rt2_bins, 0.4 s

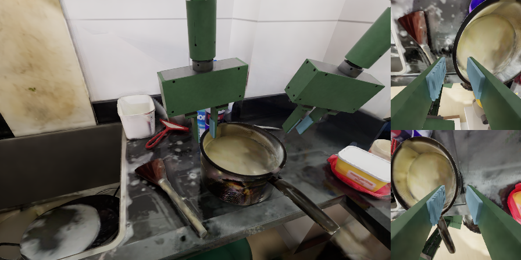R 513 -244 520, 23 24 -94, 13 -97 -22, 33. L 480 -25 522, 11 -6 -99, 33 -94 9, 32. Base. Camera 136 -2 760, 83 0 -56, 0 -100 1

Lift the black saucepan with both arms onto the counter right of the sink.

0 125 124 144 128 127 128 162 127 129 145 127 127 129 159 128 128 128
